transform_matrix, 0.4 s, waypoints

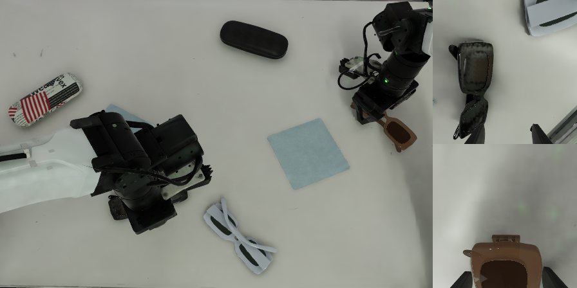R 428 -335 19, -2 0 -100, 60 -80 -1, 60. L 195 104 81, 2 -3 -100, -89 -45 0, 43. Camera 2 -2 712, 45 0 -89, 0 -100 0
right matrix: 0.802 0.597 -0.020 0.428 0.597 -0.802 -0.003 -0.335 -0.018 -0.009 -1.000 0.019; gripper: 0.060
left matrix: 0.450 -0.893 0.021 0.195 -0.892 -0.451 -0.031 0.104 0.038 -0.005 -0.999 0.081; gripper: 0.043

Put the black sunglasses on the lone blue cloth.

right matrix: 0.802 0.597 -0.013 0.430 0.597 -0.802 -0.003 -0.335 -0.012 -0.006 -1.000 0.062; gripper: 0.063
left matrix: 0.375 -0.927 -0.006 0.240 -0.927 -0.375 0.010 0.083 -0.012 0.002 -1.000 0.082; gripper: 0.070
